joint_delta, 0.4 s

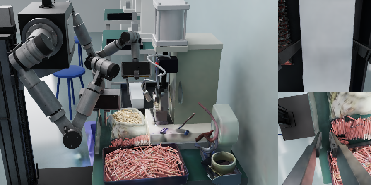R joints 123 -76 -104 -121 52 135 -33, 223 -213 127, 3 26 -97, 99 -15 -1, 15. L joints -111 -90 122 -106 -25 114 47, 397 220 73, 0 -25 -97, -100 0 0, 87. Camera 272 -1525 841, 7 91 -40, 100 -8 0

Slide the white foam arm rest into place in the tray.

R500500500500500500500499 L448486478455463594466501
